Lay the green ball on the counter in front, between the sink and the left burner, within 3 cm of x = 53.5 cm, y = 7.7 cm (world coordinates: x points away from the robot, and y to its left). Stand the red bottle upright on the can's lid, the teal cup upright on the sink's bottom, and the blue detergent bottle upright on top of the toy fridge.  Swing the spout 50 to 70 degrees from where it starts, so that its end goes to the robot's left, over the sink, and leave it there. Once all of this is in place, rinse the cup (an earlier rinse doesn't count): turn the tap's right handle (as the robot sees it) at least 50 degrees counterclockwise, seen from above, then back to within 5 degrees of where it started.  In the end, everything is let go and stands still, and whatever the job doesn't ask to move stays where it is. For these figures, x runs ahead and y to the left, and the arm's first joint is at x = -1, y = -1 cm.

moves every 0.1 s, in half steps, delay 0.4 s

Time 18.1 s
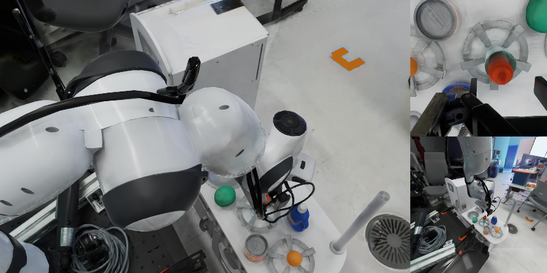C558 R539752358498600500457499590066e478602311

R522538510502502493500
R522522510502502493500
R521514508500500494500
R519512509500500494500
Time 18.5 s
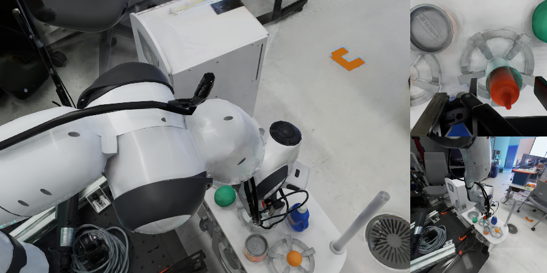C558 R538761357497600499457499590066e480608312

R515514508
R510514507501502496460
R506512505501502498460
R505506503501502498460
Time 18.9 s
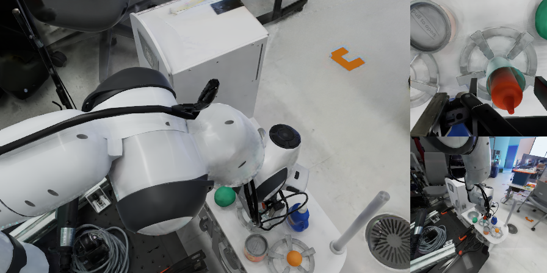C558 R539762358498600499457500590066e480610313

R504502499502502499460
R502498499500500500460
R499496498500500500466
R498498499500500500466
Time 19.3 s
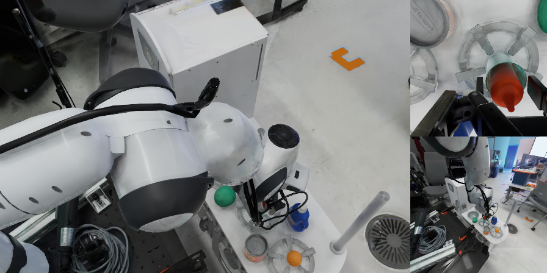C558 R540764359500600500457500590044e480612314

R498498499500500500466
hold
hold
hold
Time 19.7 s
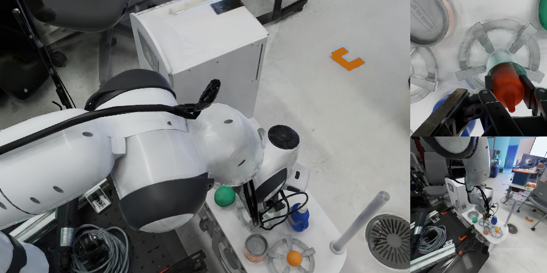C558 R541764359500600500458500591035e480612314

hold
R481482491
R464466483
R466444485
R473424487
R487406491
R492398494
R490400495
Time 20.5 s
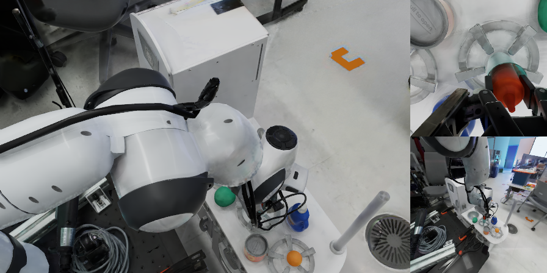C558 R539763358501600500458500591035e480610314

R486402494498502507490
R481416493498502509490
R479426493500502508490
R475450493501502510490
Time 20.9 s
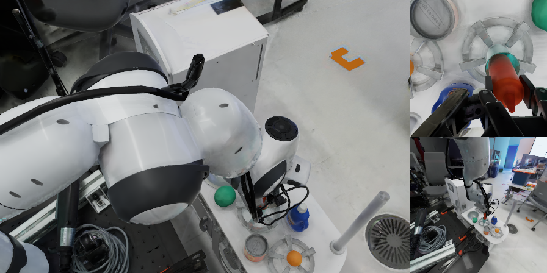C558 R541752359504600500457501590035e478601313

R473468493501500510490
R473482493501500510490
R474488495500498508490
R476488495500498508490
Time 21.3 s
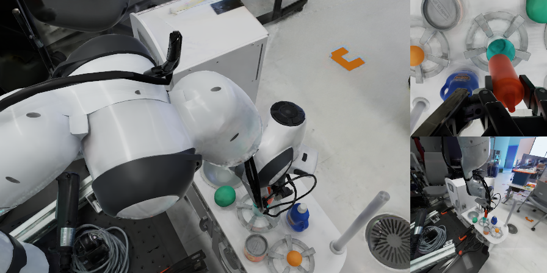C558 R543742359504600500458502591035e476595312

R478486496500498508490
R482486497502498506490
R489488497
R494492495
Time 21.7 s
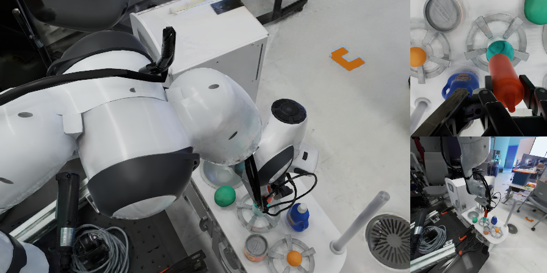C558 R541741358503600499458502591035e475593311

R497498497
hold
hold
R501502504
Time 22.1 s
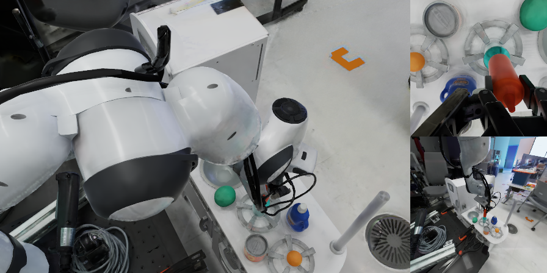C558 R539740358500600500458500591035e475591310

R503502503
R503502503
R503502503
R503502503
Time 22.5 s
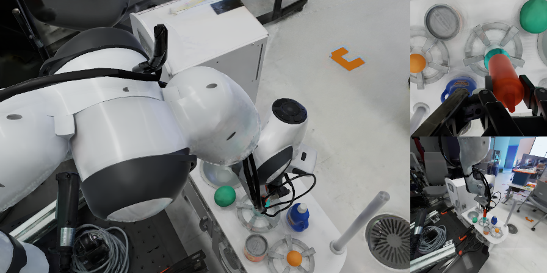C558 R539739357500600500457500590035e475591309

R502502501
R502502501
R500502473
R496502443
R495502441
R492500423
R492496415
R487494404
R489492426
R487502427
R487514427
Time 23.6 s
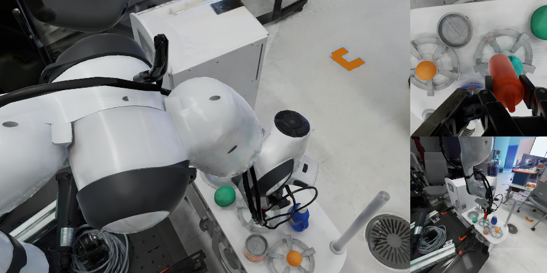C558 R538741348498600500458499591035e475590305

R488522422
R491538440
R496546464
R498552486
